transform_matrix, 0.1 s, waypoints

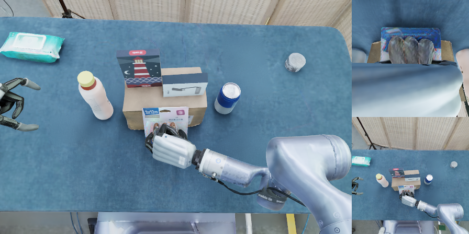R 375 9 88, 67 5 -74, -9 100 -1, 69, tips -12 91 119, -24 150 132, -26 82 77, -42 82 68, -57 81 56. L 400 340 186, 18 -82 -53, 98 9 19, 88, tips 9 77 129, 23 154 139, 34 77 102, 40 80 69, 56 80 59. Camera 148 7 758, 38 -3 -92, 2 -100 4
right matrix: -0.738 -0.088 0.669 0.375 -0.069 0.996 0.055 0.009 -0.671 -0.006 -0.741 0.088; gripper: 0.069; thumb: -0.012 0.091 0.119; index: -0.024 0.150 0.132; middle: -0.026 0.082 0.077; ring: -0.042 0.082 0.068; little: -0.057 0.081 0.056
left matrix: 0.106 0.977 0.184 0.400 0.558 0.095 -0.825 0.340 -0.823 0.190 -0.535 0.186; gripper: 0.088; thumb: 0.009 0.077 0.129; index: 0.023 0.154 0.139; middle: 0.034 0.077 0.102; ring: 0.040 0.080 0.069; little: 0.056 0.080 0.059

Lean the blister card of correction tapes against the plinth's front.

right matrix: -0.741 -0.085 0.666 0.377 -0.069 0.996 0.051 0.008 -0.668 -0.008 -0.744 0.079; gripper: 0.024
left matrix: 0.110 0.977 0.185 0.399 0.557 0.093 -0.825 0.339 -0.823 0.193 -0.534 0.185; gripper: 0.092; thumb: 0.009 0.079 0.129; index: 0.023 0.153 0.139
